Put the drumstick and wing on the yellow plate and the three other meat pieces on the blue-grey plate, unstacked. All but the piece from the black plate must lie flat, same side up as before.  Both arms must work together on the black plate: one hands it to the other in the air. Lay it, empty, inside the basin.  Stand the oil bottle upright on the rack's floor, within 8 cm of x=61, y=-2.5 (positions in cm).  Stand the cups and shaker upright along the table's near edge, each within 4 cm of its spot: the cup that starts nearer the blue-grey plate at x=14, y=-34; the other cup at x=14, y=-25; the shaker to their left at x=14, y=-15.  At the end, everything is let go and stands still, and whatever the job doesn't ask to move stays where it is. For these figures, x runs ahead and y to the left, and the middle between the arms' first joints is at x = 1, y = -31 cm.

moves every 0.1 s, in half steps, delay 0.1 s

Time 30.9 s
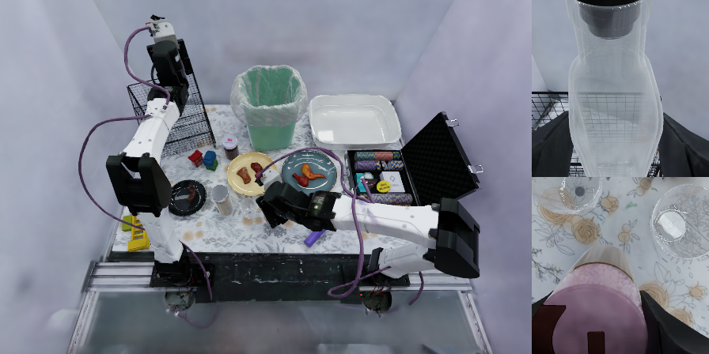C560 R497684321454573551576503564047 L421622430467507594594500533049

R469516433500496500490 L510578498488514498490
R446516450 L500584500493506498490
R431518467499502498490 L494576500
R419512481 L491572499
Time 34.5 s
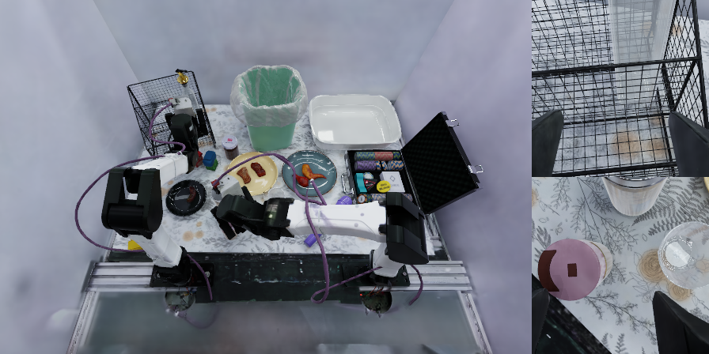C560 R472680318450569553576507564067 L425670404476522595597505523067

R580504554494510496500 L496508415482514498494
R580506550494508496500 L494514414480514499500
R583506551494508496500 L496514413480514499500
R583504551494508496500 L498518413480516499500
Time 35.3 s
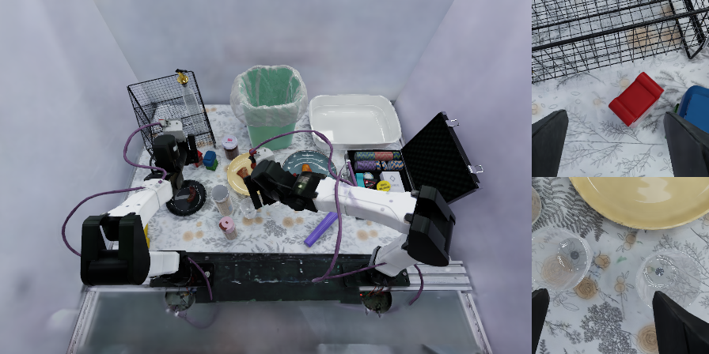C560 R493679338462571559587507549067 L422678378488542590599506511061

R579510546493504494495 L499530410476516499494
R580510545493504494500 L498530408476518499494
R580510544493504494500 L498532408474518500495
R577510543494504496500 L502534407474518500500
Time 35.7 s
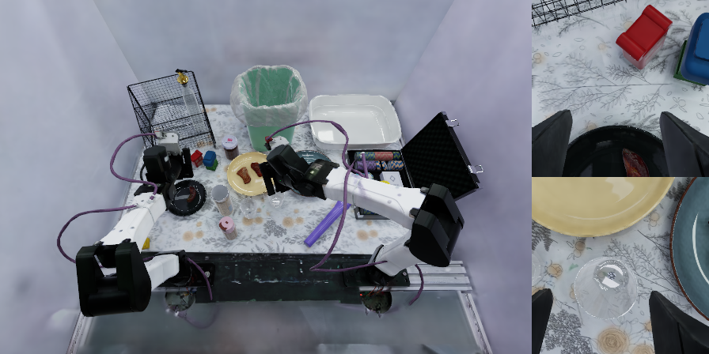C560 R505679348468573560591506541063 L420682365493552585600506504056

R577514543492504497500 L504536406474518500500
R577516543492504497500 L504538406474520500500
R575522541492504497500 L503538404472520500500
R570526541494504496500 L503538404472520500500
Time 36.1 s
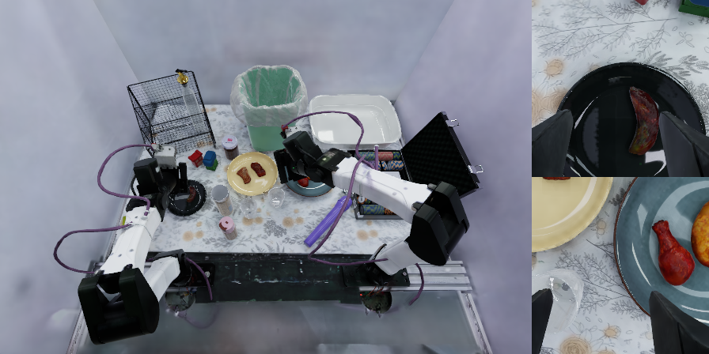C560 R516680358474575561594505533063 L418686352498561579600506498055

R568538540494504496500 L505538403472520500500
R566548541491504495500 L506540401471522498500
R559558539492504497500 L510532427478518498500
R547560537492502497500 L514522454484516498500
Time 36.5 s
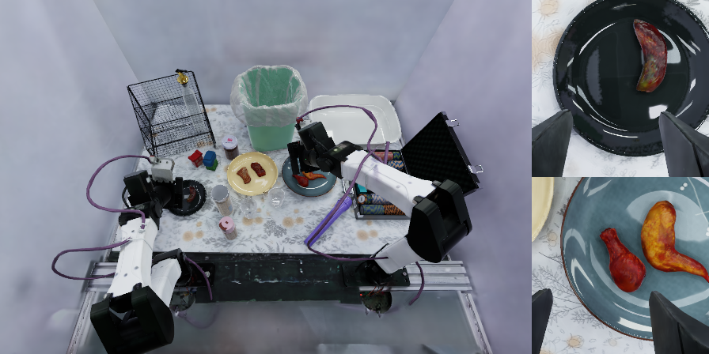C560 R527683365481577561597504526063 L416691339501570572600506492055

R535556529495500498500 L519512477490512497500
R520540518 L515506490495510498500
R517534515498496501500 L510502494499506498500
R514532514 L511500496
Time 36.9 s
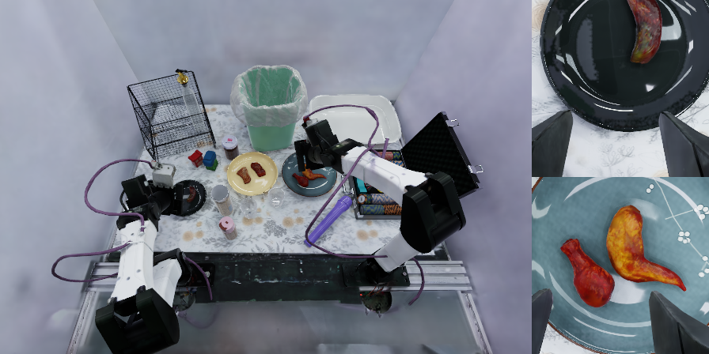C560 R532687369484578561597502522063 L417693337505572569599505488055

R517534515498498501500 L507498497
R518536512 L506498498
R516536509 L504498499
R514532507496496501500
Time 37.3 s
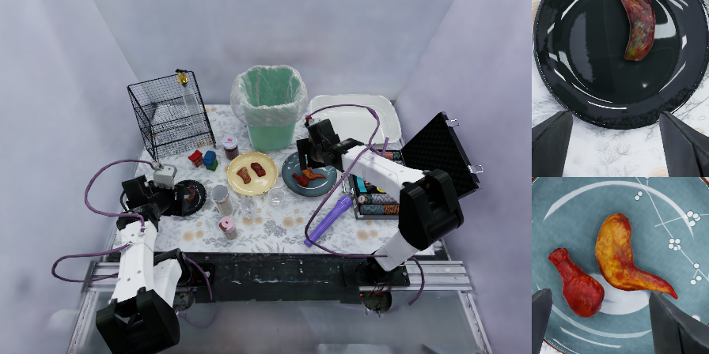C560 R534689372485578561598502521063 L418693336506572569599504487055

R514532507
R514532507496498501500
R510530504
R506526500
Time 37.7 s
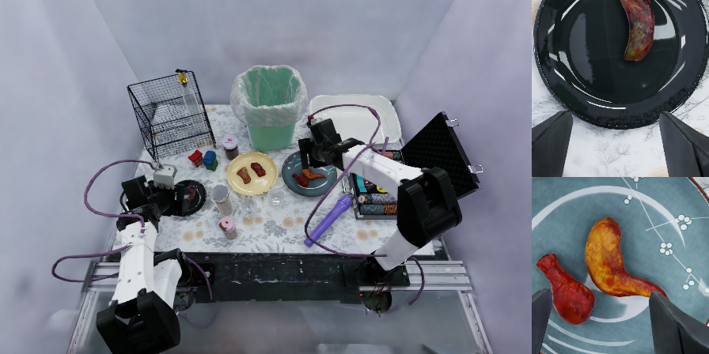C560 R536691373486578561598502519063 L418692336506572569599504487055

R504524499496494501500
R503522497496494501500
R503522497496494501500
R503522497496494501500
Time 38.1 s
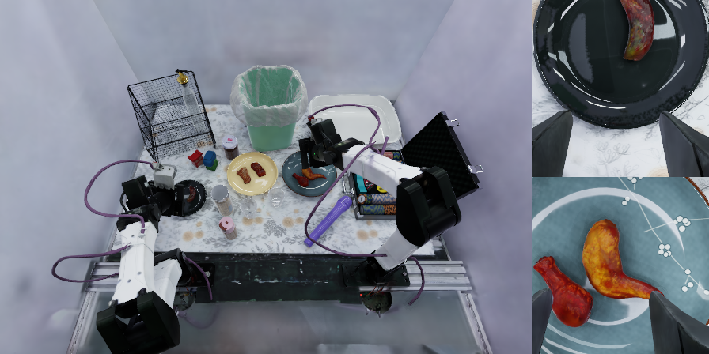C560 R536691373486578561598502520063 L418693336506572569599504487055

R503520497
R501514497
R497504499
hold
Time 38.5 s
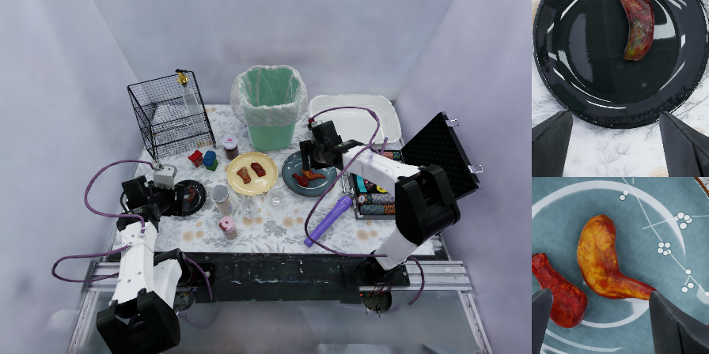C560 R536694373485579559598503521063 L418693336506572569599504487055

hold
hold
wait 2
R494510502507502502500 L506504521500494500500
R488520507513502501500 L514508542497490499500
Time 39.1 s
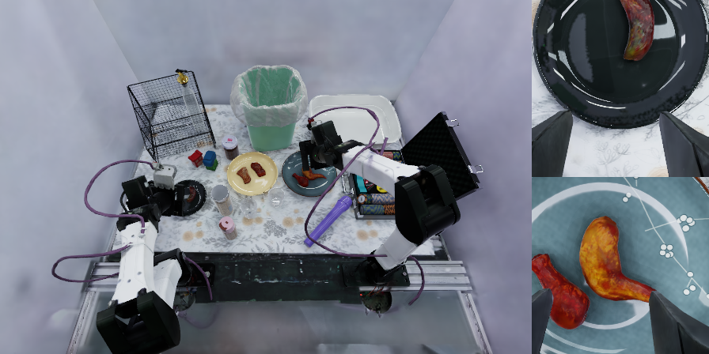C560 R536694373484579560598503522063 L419693336506572569599504487055

R485536512509502501500 L519510559497484499500
R487542522503504497500 L515508569499478498500
R485546532499504496500 L506496579504472500500
R488554530493504494500 L503482589512468502500
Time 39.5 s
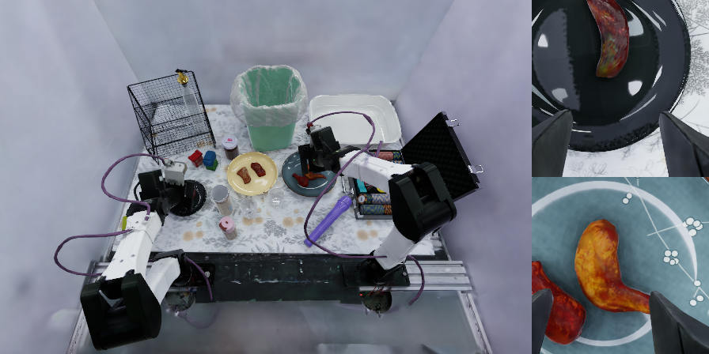C560 R536703373486579559598502521063 L425700341507578562599501488055

R488538529496504495500 L495486584508474503500
R486520529499504496500 L489498575501478502500
R486506525 L484516562492484501500
R488504520 L483526554486488501500
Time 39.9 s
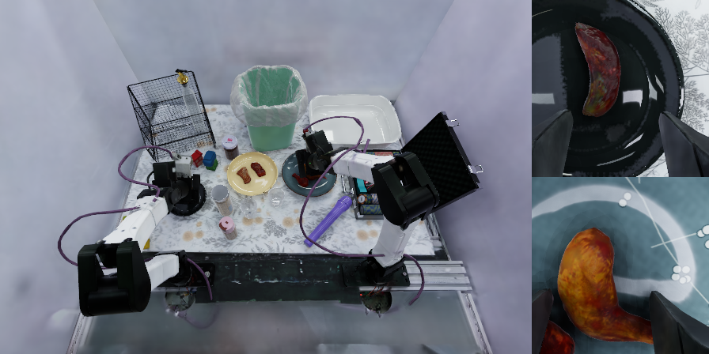C560 R536711375489583555598500521062 L426704348503582557600500495055

R491502514502502499500 L488522546488492503500
R492504512 L490516539493494503500
R491504510 L489506532497494503500
R492506507 L488500530499494503500
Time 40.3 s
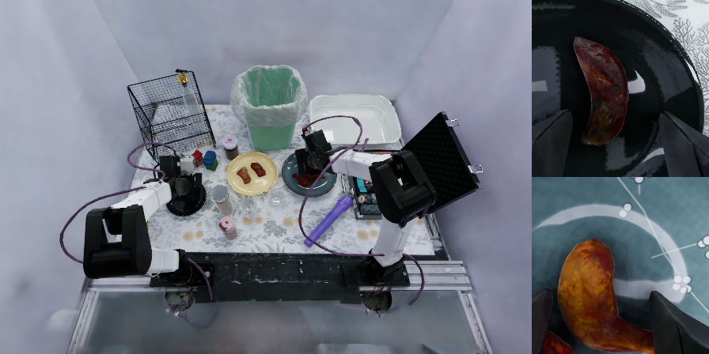C560 R536711376489582556598500521062 L426711350503588547600499496055

R492506507 L490496528
R493506505 L492498523
R493506503 L492498518501496502500
R493506503 L492498518
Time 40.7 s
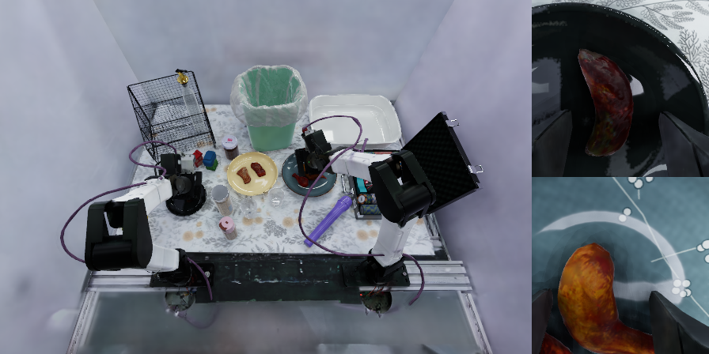C560 R535711377489582556598499520062 L425711351502588547600499497055

R494506502497502497495 L492500518501496502495
R496506500496502500495 L493498516501496502495
R498506494496502500490 L494498513501496502490
R500506489496502500490 L498498512500498500490
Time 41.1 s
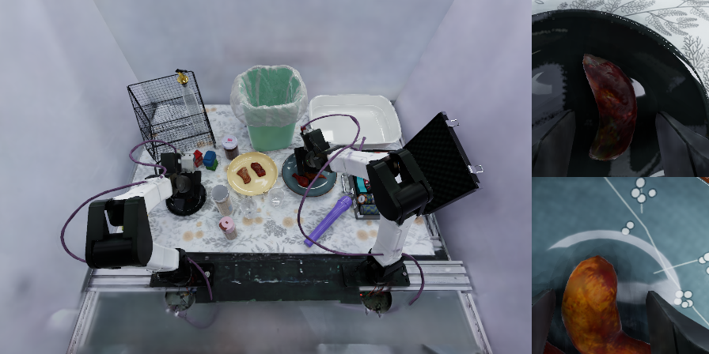C560 R535711378489581557598499520057 L425711352501588547600500497049

R502506488496500500490 L498498507500498500490
R502506488496500500490 L500498504500500500490
R502506488496500500490 L501498502500500500490
R502506488496500500490 L501498502500500500490
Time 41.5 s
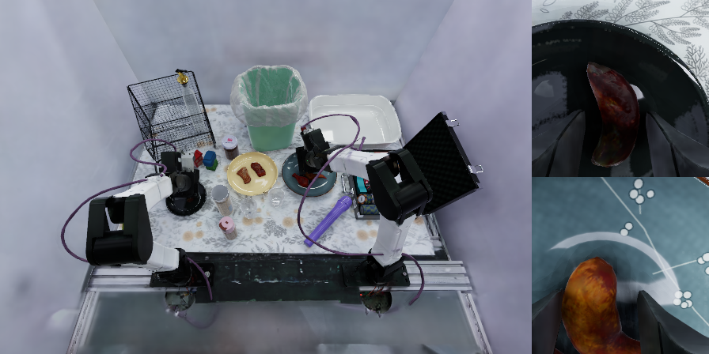C560 R535711378490581557598499519043 L424711353500588547600501498034

R502506488495500498490 L501498502500500500490
R500504489496498500490 L500498500500500500490
R500504489496498500490 L500498500500500500490
R501504491496498500490 L500498500500500500490
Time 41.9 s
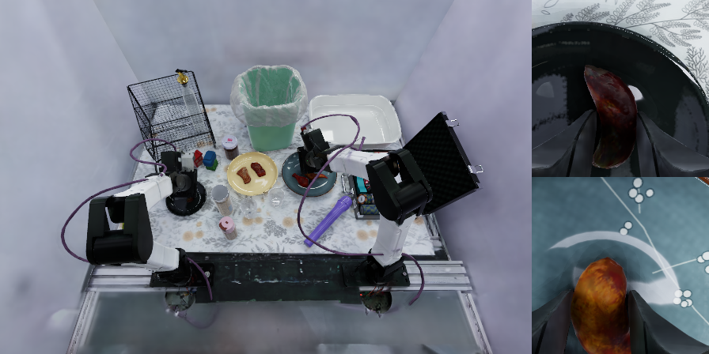C560 R535711378490581557598499519035 L424711353500588547600501498023

R501504491496498500495 L500498500500500500490
R501504491496498500495 L500498500500500500495
R501504491496498500495 L500498500500500500495
R501502491496498500505 L500496500502500499495
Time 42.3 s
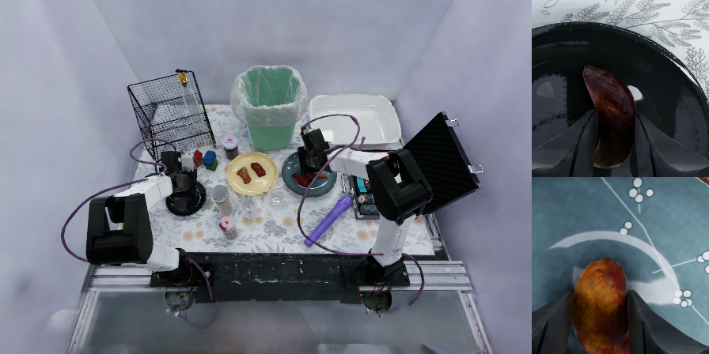C560 R535711378490581557598499519034 L424711353500588547600501498022

R501498491 L500492500504500499505
R502494493498498501500 L500488500
R500490494 L502486499506500500500
R500482496503500501500 L502478499509500501500
R500476496503500503500 L500472500513500499500
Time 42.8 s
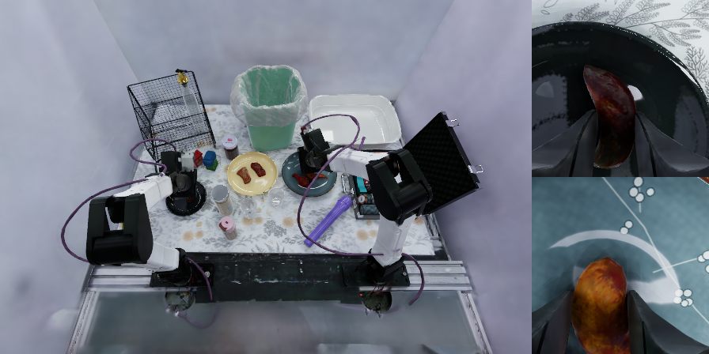C560 R535711378490582557598499519034 L424711353500588548600501498022

R502456493509498505500 L500456496520500501500
R503440490513500506500 L500448489524500501500
R506410487523500508500 L499432477533500502500
R503382492533500513500 L499422466540500503500
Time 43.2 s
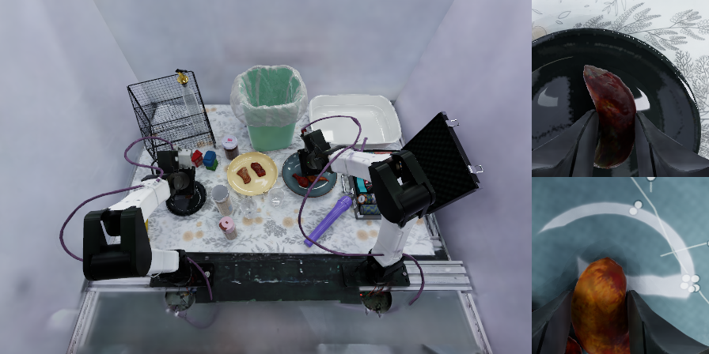C560 R535710372489585552598500521034 L424702354500581558600502498022

R500390511536502514500 L499446470529500503500
R494408528533502513500 L498474479516498502500
R493438537527504509500 L497506488
R494460535522504506500 L497524488
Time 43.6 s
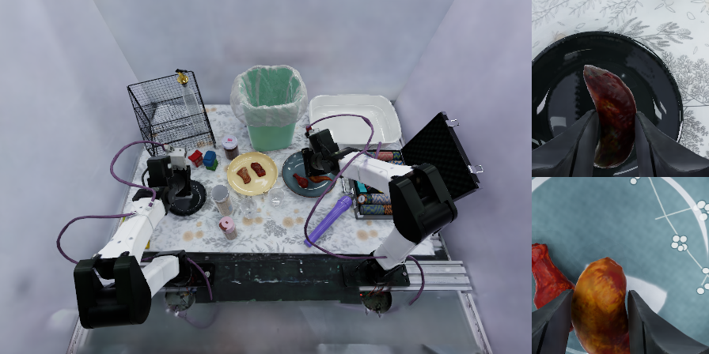C560 R536701370485581557597502522034 L425693352499572570600503499022

R494462535521504505500 L496520489
R494462535522504506500 L496518491
R494462535522504506500 L497514493
R496464534521504505500 L497508497
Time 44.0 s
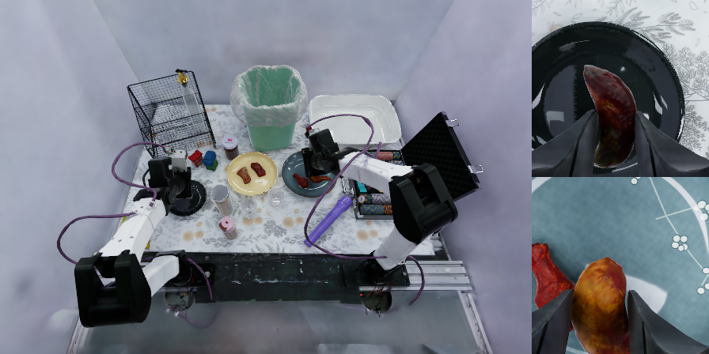C560 R536700370485580558597502522034 L425695350499574568600502499022

R497468529519504503500 L496500501
R498474522514502503500 L497498503
R499484513508502503500 L498494505
R500494504 L498494505
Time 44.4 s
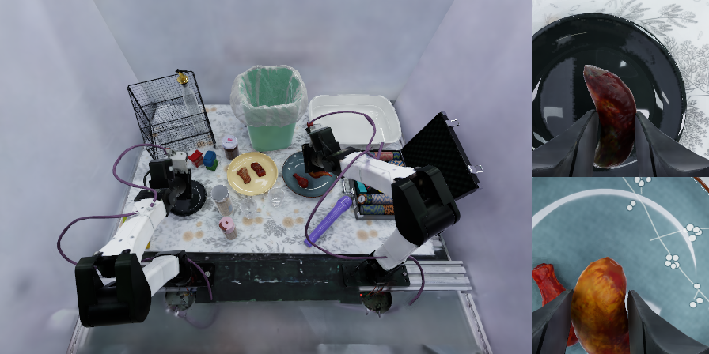C560 R535696374484575565598503521034 L425696350499574567600502499022

L498496505
R501504497 L497496503
R503504497 L499496503
R503504497
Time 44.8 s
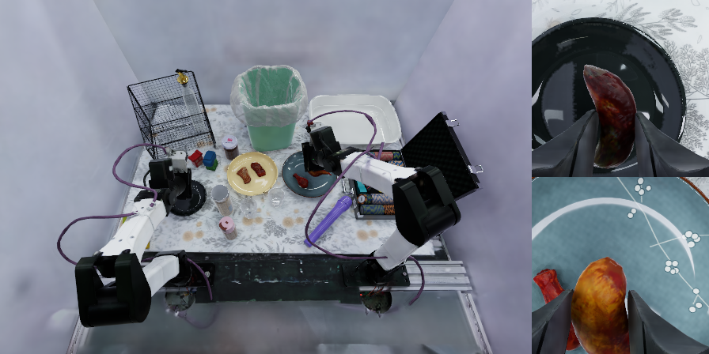C560 R535696374484574565598503521034 L425695351499573568600503499022

R501504497
R500504496
R500504496
R501504497
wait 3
R476502493499484496500
R454500486498468494500
R434500481500454494500
R419498481499444492500
R414496485501438491500
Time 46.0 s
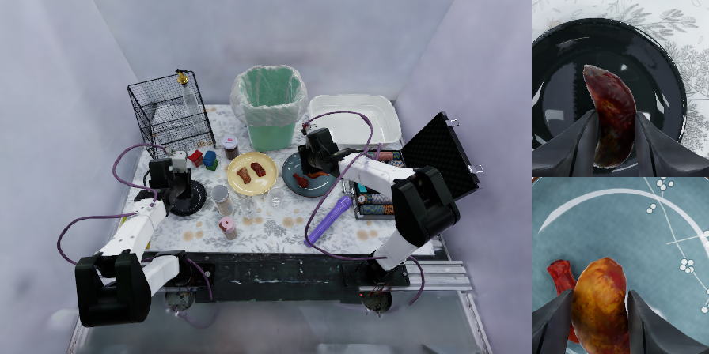C560 R529696370477575562594502533034 L425695351499573568600503499022

R414494489501438491500
R414498489503438490500
R414502485501436491500
R414502483500436489500
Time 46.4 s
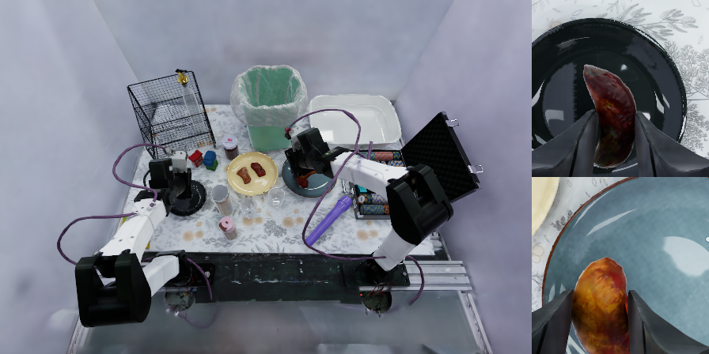C560 R518695368464576554582499557034 L425695351499573568600503499022

R412502483501436491500
R412500483501436491500
R415502480501436491500
R416504479501434491500
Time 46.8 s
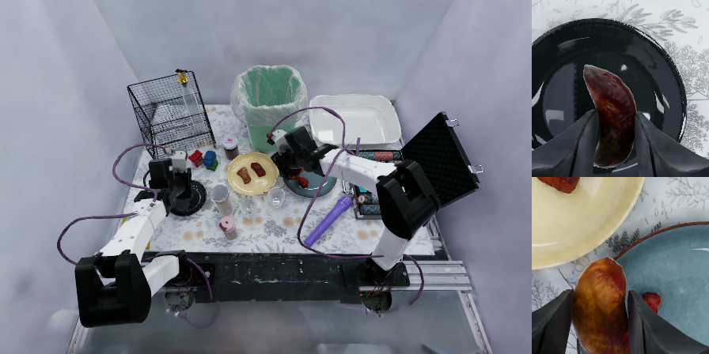C560 R507695365453577543564496576034 L425695351499573568600503499022

R416504478501434491500
R417506475498434490500
R416506473498434490500
R418512472496434491500
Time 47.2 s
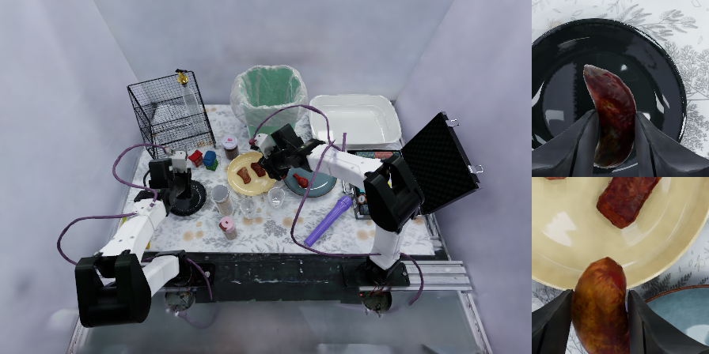C560 R496694362446579530541494591034 L425695351499573568600503499022

R421520469496436489500
R441548472490448487500
R462574474486462486500
R483582479484474487500
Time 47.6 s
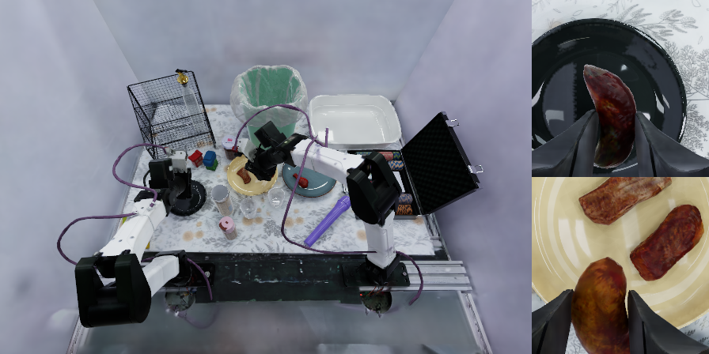C560 R486697360444582516519494598034 L425695351499573568600503499022

R492576486485482489500
R490548491489486494500
R486526497495488498500
R485510500496490501500
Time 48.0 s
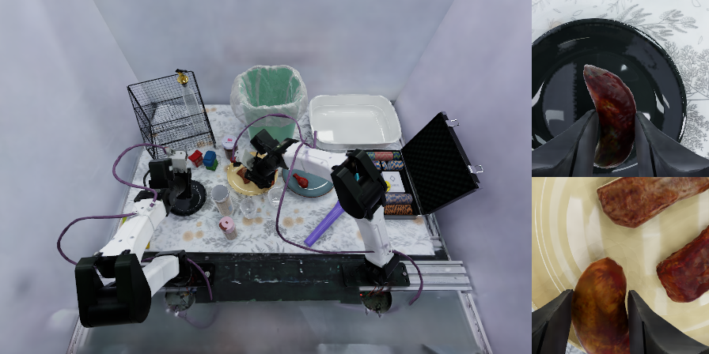C560 R488706358449586509516499599034 L425695351499573568600503499022

R484512498496490501500
R486512497496492501515
R486512497496492501515
R486510497496492501513
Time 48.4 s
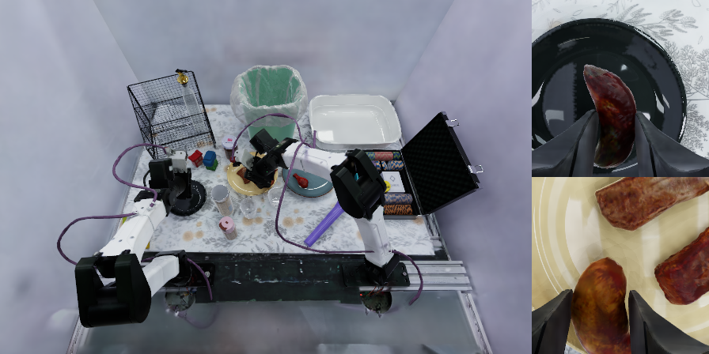C560 R488707358449586509516499599047 L425695351499573568600503499022

R486510497496492501500
R490510496496492501500
R493508494497494499500
R497504493
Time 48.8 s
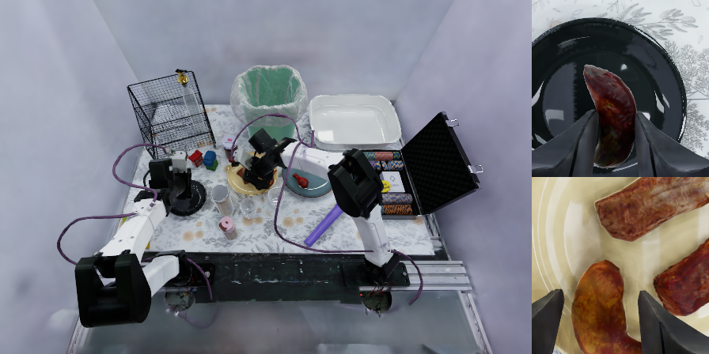C560 R486708358448585506513501599048 L425695351499573568600503499022

R497472497504498505500
R497444499508498510500
R498418501513500512500
R501392502517500517500
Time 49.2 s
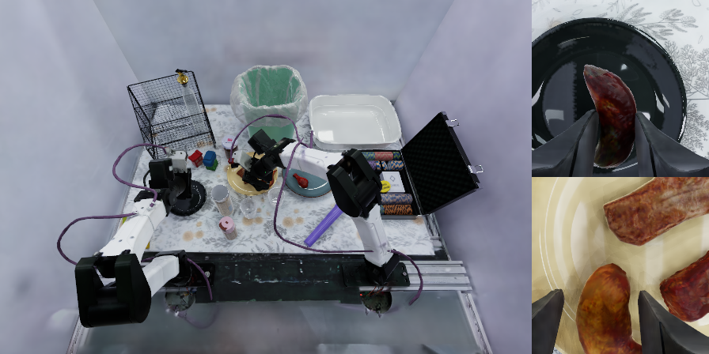C560 R486707358448585505512501599048 L425695351499573568600503499022

R496388506518512519500
R493400509516524519500
R490438513510538515500
R489474515505550513500
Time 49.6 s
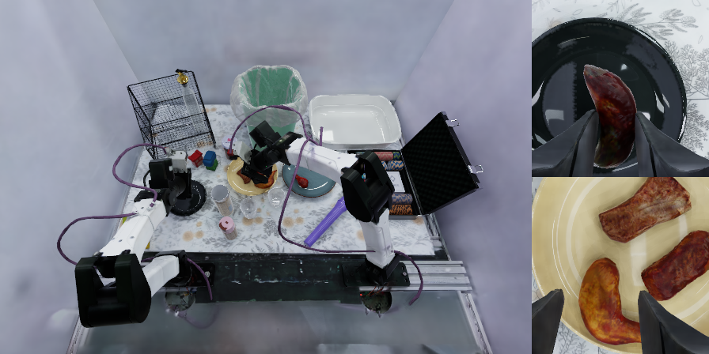C560 R483693359441579514516494599048 L425695351499573568600503499022

R488490520503558512500
R489490526503564512500
R485482532504566516505
R484480536507568517505
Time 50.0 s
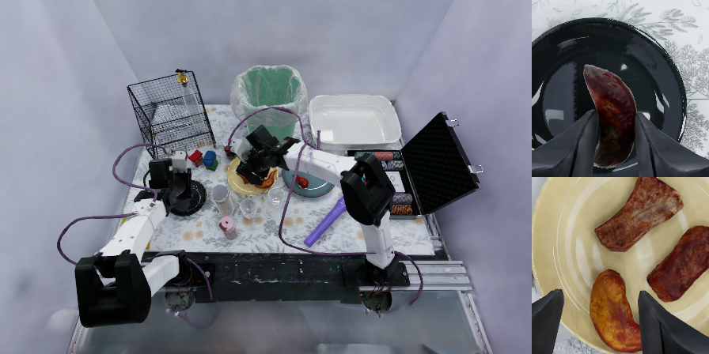C560 R480695360444579525537496593049 L425695351499573568600503499022

R484484536504568516505
R488490535504568516500
R490494534503566514500
R488498535503562514500
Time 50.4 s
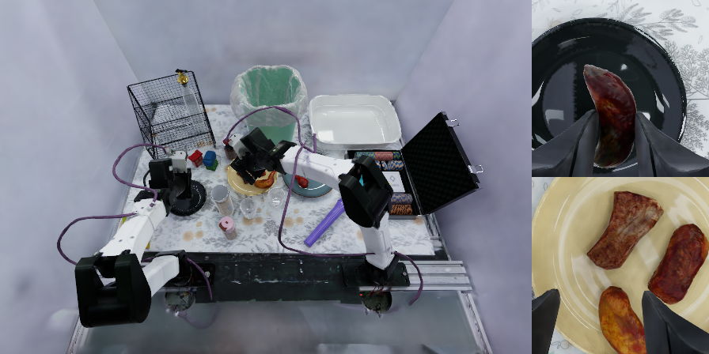C560 R477693362448576539558498581053 L425695351499573568600503499022

R490500534504556511500
R489496537505552513500
R486488540508552514500
R486482540509550516500
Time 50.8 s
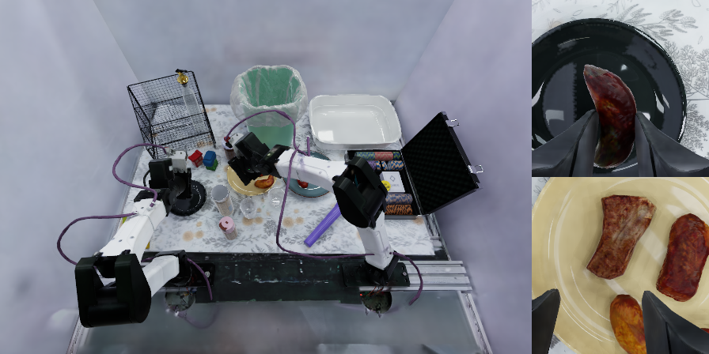C560 R475696363455576547573500569053 L425695351499573568600503499022

R488480535510540513500
R494484528508530510500
R500484526509522507500
R500484526509518507500
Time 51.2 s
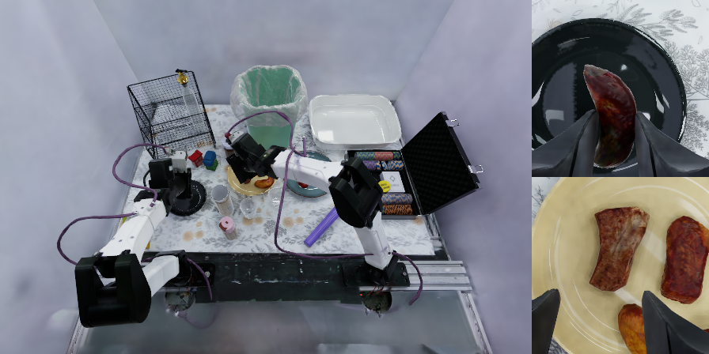C560 R474695365459575552580502560053 L425695351499573568600503499022

R501486523509516505500
R500486522509516505500
R499488520509512505500
R498490516506508504500
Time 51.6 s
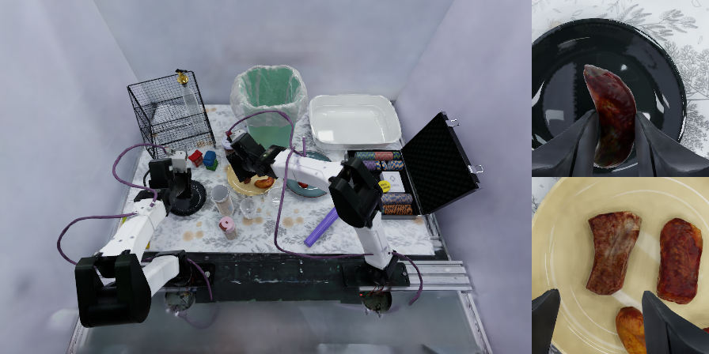C560 R474694367461573556583502556053 L425695351499573568600503499022

R497494508503504503500
R499496503
hold
hold
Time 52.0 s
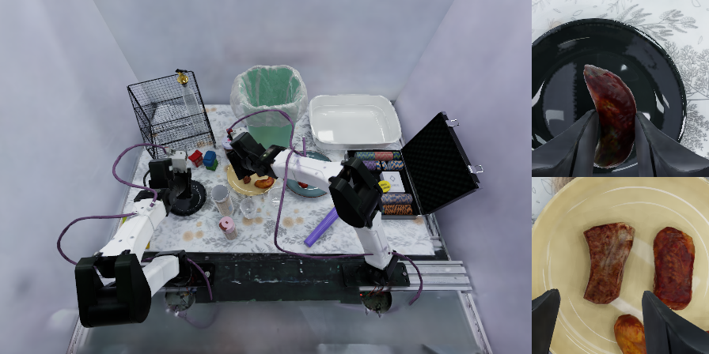C560 R473693368461572558584502554053 L425695351499573568600503499022

hold
R491526506497504497508
R484552513493508494508
R482574520493508492506
R489588515491506488500
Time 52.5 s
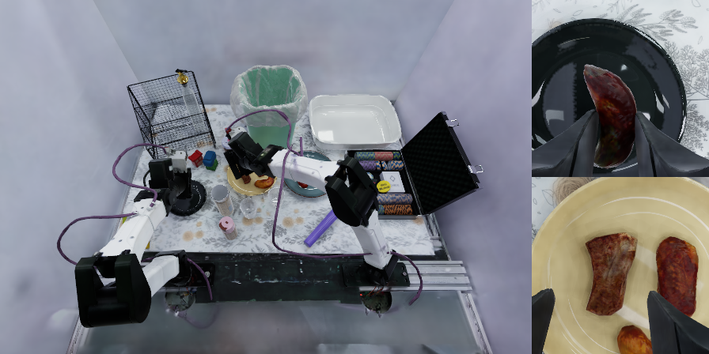C560 R470697371463572558585502552060 L425695351499573568600503499022

R502576506490504487500
R501552504492502490500
R503530503495502493500
R506522500496502495500
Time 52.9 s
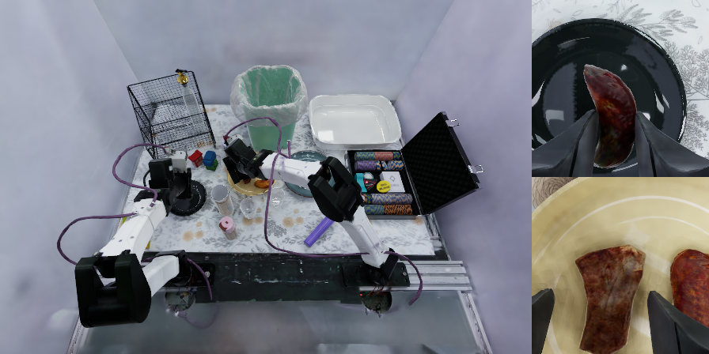C560 R469708372467576556586500551060 L425695351499573568600503499022

R511522496496502495500
R511522496495500493500
R511518496496500495500
R511518496496500495500
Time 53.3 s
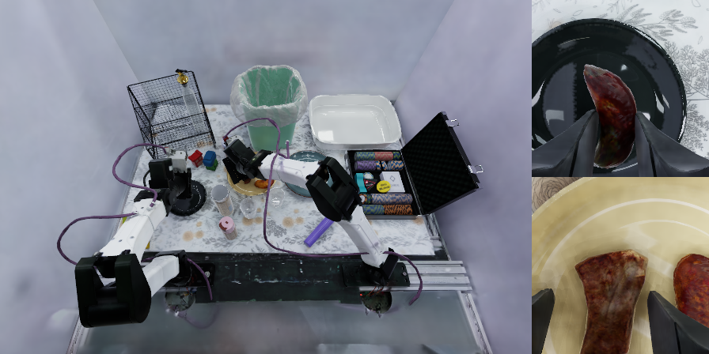C560 R469710372467576556586500551060 L425695351499573568600503499022

R509512496496500495495
R509512496496500495495
R509512496496500495495
R511510496496500495490
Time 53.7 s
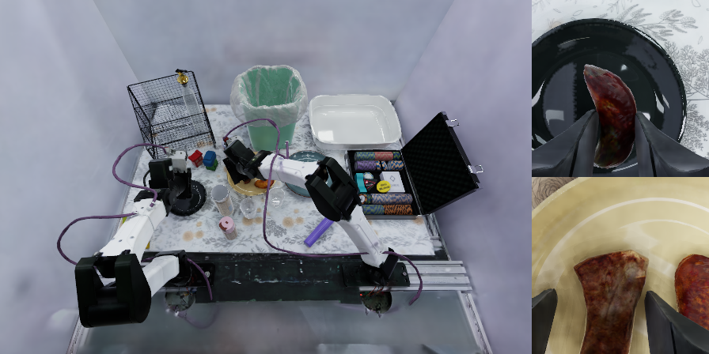C560 R469710372468577556586500551056 L425695351499573568600503499022

R511508496498500494495
R509506496499500496490
R507504497499500496490
R507504497499500498495
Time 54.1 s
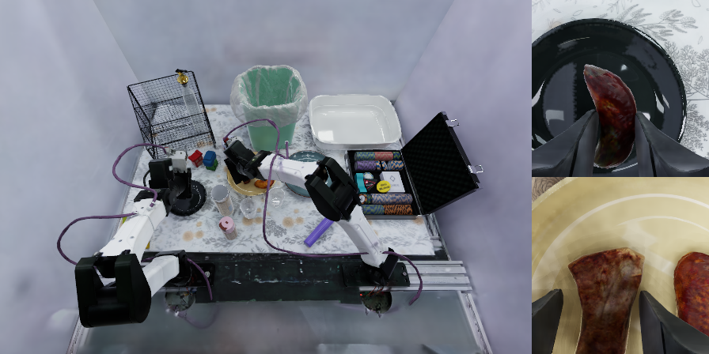C560 R470711372469577555586499551044 L425695351499573568600503499022

R506504498499500498490
R503504497497500499490
R502504495497500499495
R503504497497500499490
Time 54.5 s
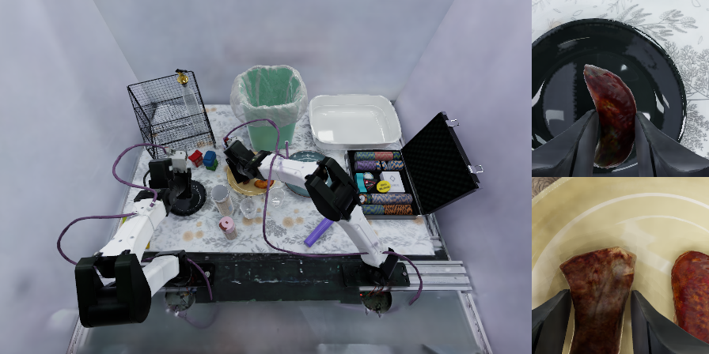C560 R470711372469577555586499551038 L425695351499573568600503499022

R502504495497500499495
R503504497497500499495
R502500495497498499495
R503498497500500500505
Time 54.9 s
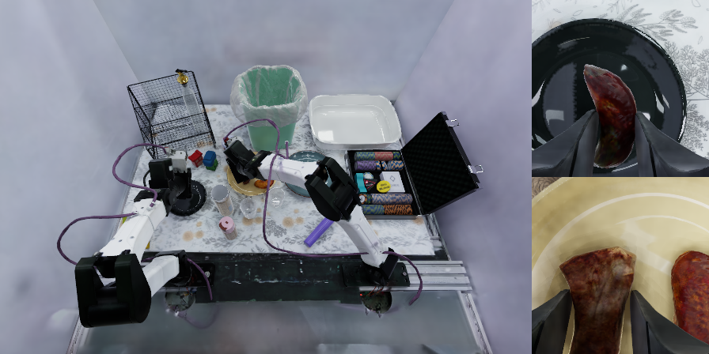C560 R470711372469577555586499551037 L425695351499573568600503499022

R502494495
R502490495
R503484497
R504476499501500502500
R506458493502500506500
R507438491505498507500
R512412480506498510500
R512384476510498515500
R503388486513498516500
R491402495513498516500
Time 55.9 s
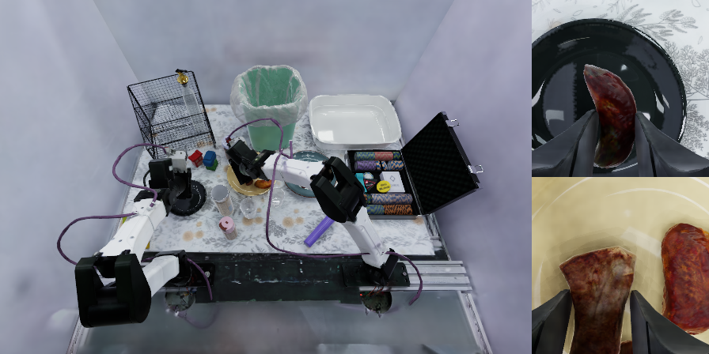C560 R474704369469578555586499551037 L425695351499573568600503499022

R486434501510498513500
R488462498506498510500
R488468498506498509500
R488468498506498509500
